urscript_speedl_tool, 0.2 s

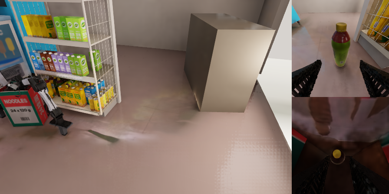R -1309 894 1452, -76 65 -6, -7 0 100, 50. L -1378 1005 1827, 51 38 77, 84 0 -55, 94. Camera 1074, 0 53 85, 100 0 0

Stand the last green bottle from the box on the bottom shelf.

speedl(in_tool([-0.009, -0.010, 0.047, 0.01, -0.03, -0.02]), a=5) # right
rq_move(122) # right
speedl(in_tool([0.000, 0.000, 0.000, 0.00, 0.00, 0.00]), a=5) # left
rq_move(0) # left
